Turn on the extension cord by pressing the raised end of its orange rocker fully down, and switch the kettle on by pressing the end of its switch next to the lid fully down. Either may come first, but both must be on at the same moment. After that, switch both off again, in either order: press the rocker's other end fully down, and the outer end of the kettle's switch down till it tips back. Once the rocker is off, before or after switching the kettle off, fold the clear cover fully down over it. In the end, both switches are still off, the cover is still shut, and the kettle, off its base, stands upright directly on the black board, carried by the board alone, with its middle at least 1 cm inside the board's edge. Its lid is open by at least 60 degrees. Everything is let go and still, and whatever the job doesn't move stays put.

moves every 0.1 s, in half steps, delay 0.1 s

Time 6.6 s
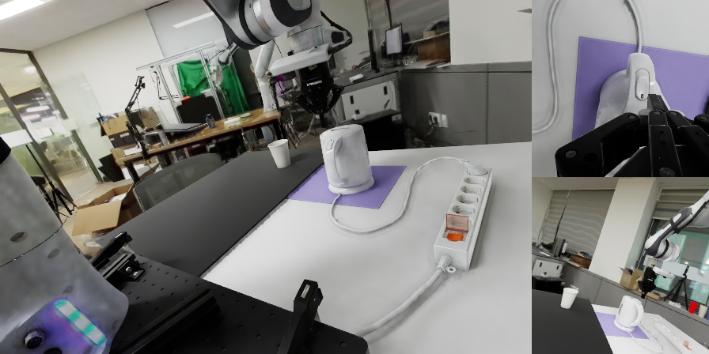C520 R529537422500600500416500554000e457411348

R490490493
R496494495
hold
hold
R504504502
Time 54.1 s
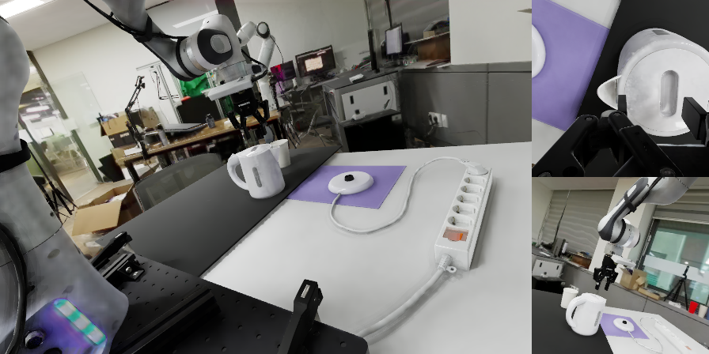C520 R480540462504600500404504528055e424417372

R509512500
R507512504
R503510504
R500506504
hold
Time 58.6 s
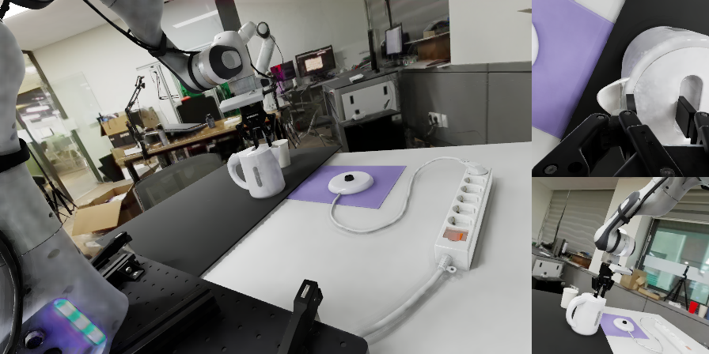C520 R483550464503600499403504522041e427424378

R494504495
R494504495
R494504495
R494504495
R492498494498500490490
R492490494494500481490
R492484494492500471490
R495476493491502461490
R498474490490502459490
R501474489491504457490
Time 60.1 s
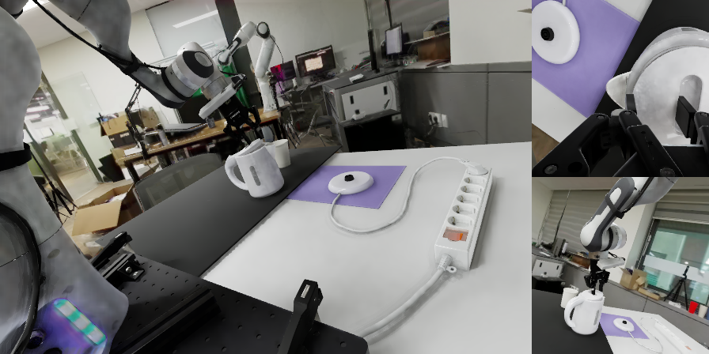C520 R479544465537593492409538519041e409424378

R507474490490504454490
R505474491490504454490
R502476492490506454490
R502476492490506454490
R504476493488506453490
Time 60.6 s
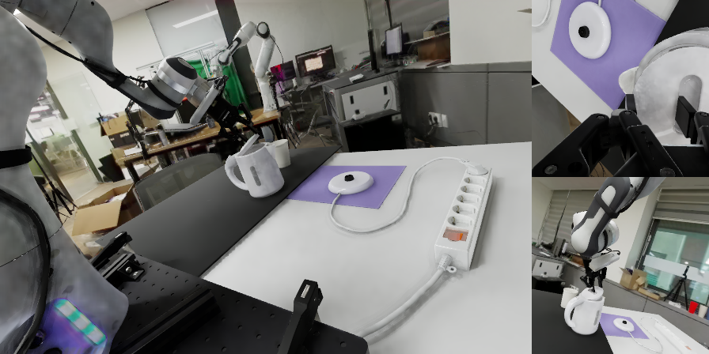C520 R477540465558581489421559516041e398428378

R503476495488506453490
R500478496486506452490
R497478496486506452490
R496478498489506452490
R494480499489504452490
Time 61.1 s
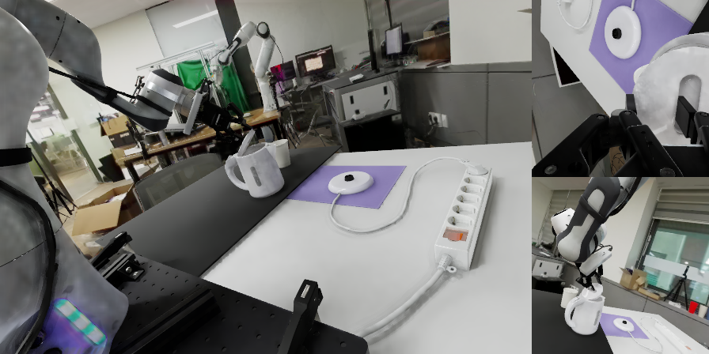C520 R474536465575565484437576513041e387435379

R491480500489504452490
R488482501489504452490
R488484501490504454490
R492488498491504464490
R492490498494504468490
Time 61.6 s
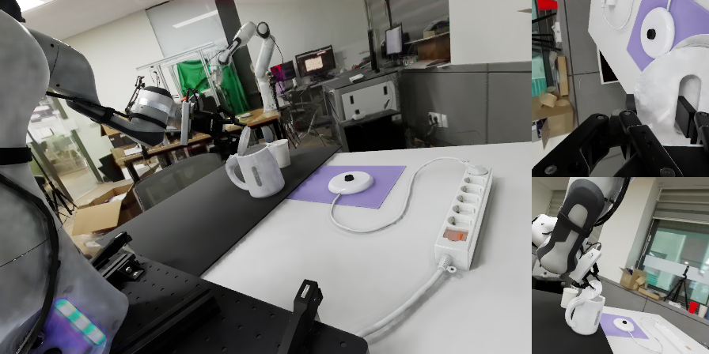C520 R471533466588544481457590508041e379445380

R490492497494504468490
R488492496495504470490
R486492497495504470490
R481494497495504470490
R484494496497504476490
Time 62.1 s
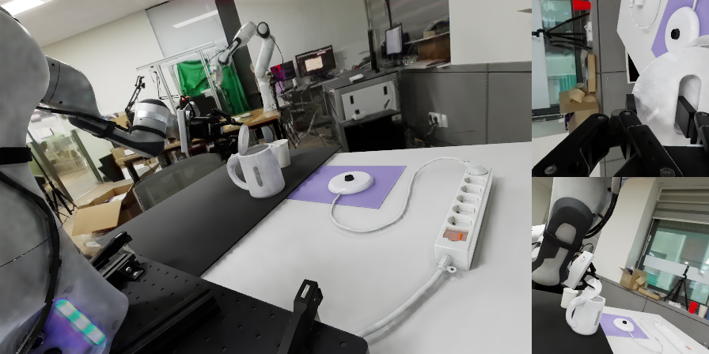C520 R470532467594528480472596505041e375454381

R487496495497504483490
R492498494498504490490
R492498494501504494490
R495500493502504496490
R495500493
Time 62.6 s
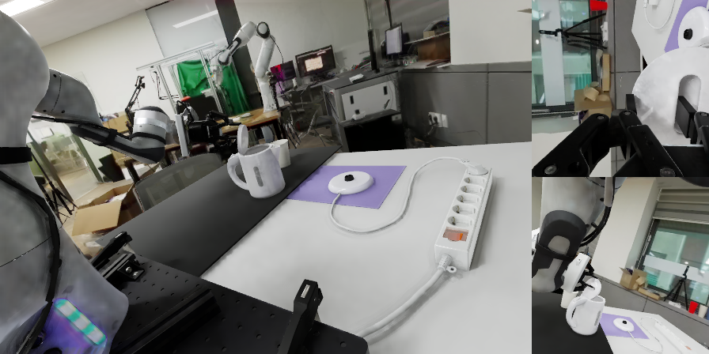C520 R469531467596521480479598503041e374458381

R495500493
R495500493
R495500493
R495500493
R495500493
R495500493
R495500493
R481496497502504496514
R470494501502504496505
R454490506502504496505
R444482514502504496500
R434478520
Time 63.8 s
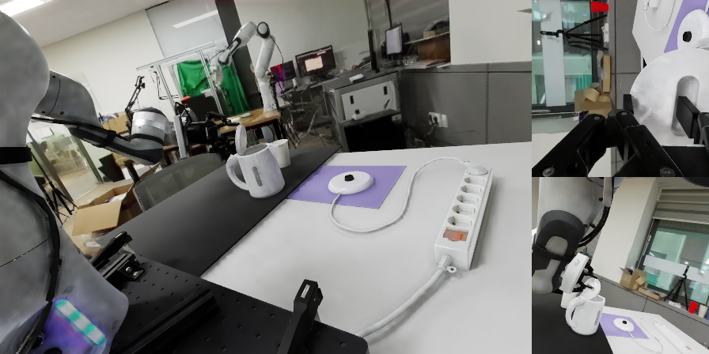C520 R467532467596520479480598502046e373459381

R435472521
R440470521
R451466517
R461460514504504497500
R476460512504506497500
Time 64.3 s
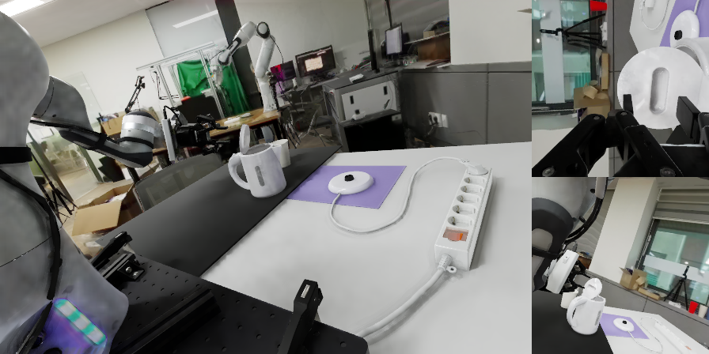C520 R457532469596521480479598502046e372459380

R481460511504506497500
R481460511504506497500
R478460511504504497500
R476460512504504497500
R474458511504504497500
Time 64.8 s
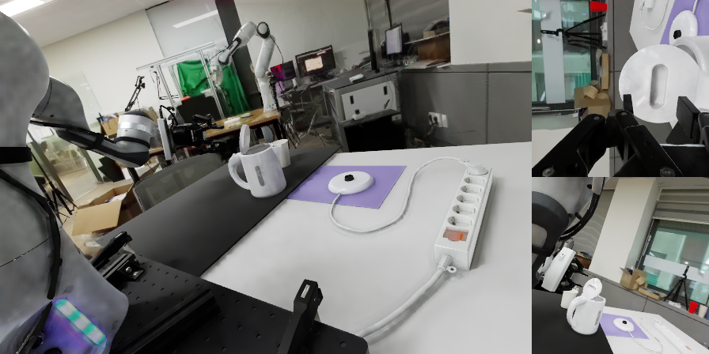C520 R454531470596521480479598502046e371459379

R479458510502506496500
R483460507502506496500
R488464505504504497500
R492466507504504497500
R493466505504504497500
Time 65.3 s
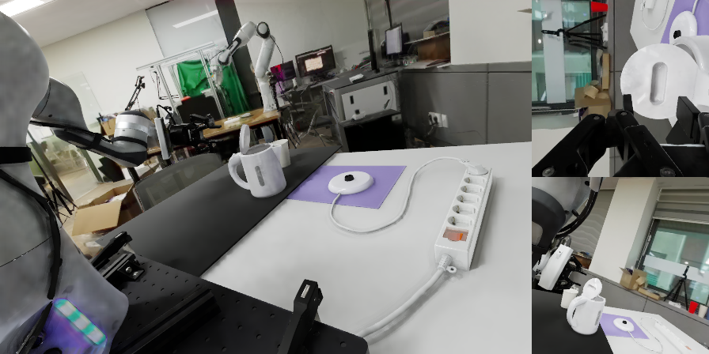C520 R452530470596521479479598502046e371459379

R493466505504504497500
R495470506504504497500
R497476505
R501484503
R504494502
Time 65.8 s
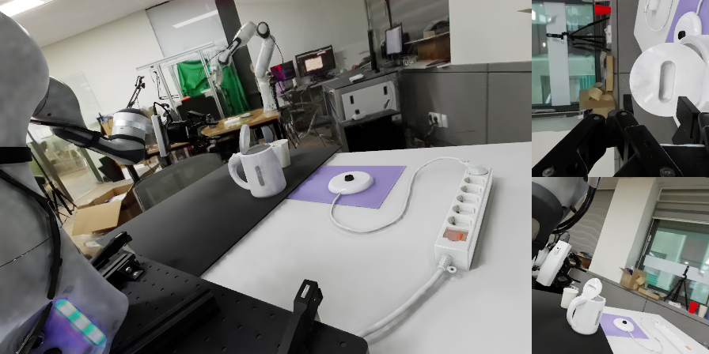C520 R450526471596520478481598503046e371459379

R504498500
hold
hold
hold
hold
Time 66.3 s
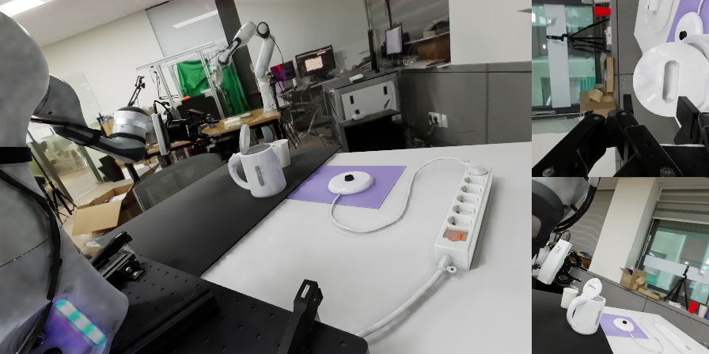C520 R451526471595520477481598504046e372459380

hold
hold
hold
hold
hold
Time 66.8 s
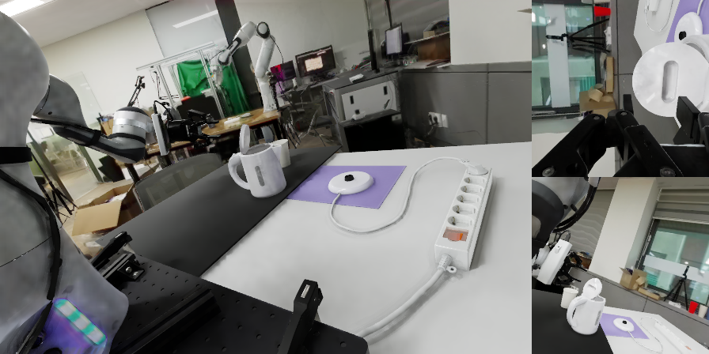C520 R451526471595520477480598504046e372459380

hold
hold
hold
hold
hold
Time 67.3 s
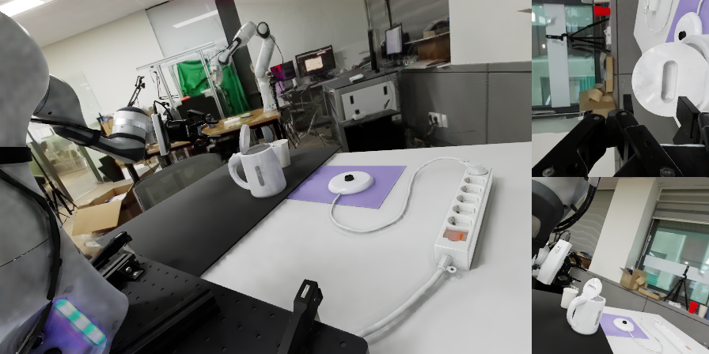C520 R451526471595520477480598504046e372459380

done
